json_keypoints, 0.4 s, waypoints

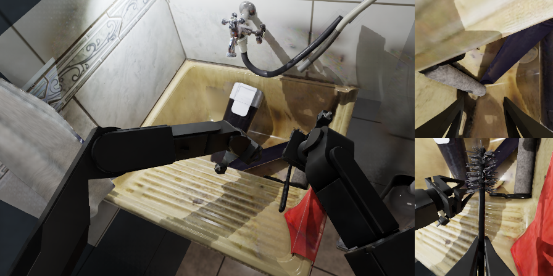R 573 -116 337, 19 48 -86, 1 -87 -49, 7. L 631 23 197, 30 -24 -92, 44 89 -9, 49. Camera 211 -217 986, 44 41 -80, 43 -88 -21
{"right": {"points": [550.8, -173.5, 440.1, 572.9, -104.0, 343.8, 573.3, -127.5, 330.7]}, "left": {"points": [595.3, 51.2, 308.2, 646.4, 53.5, 194.3, 616.1, -8.2, 200.3]}}

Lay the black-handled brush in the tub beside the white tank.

{"right": {"points": [550.7, -173.4, 440.1, 572.9, -107.0, 342.1, 573.2, -124.5, 332.4]}, "left": {"points": [535.3, 38.7, 367.7, 587.8, 45.0, 254.4, 574.3, -23.0, 266.2]}}
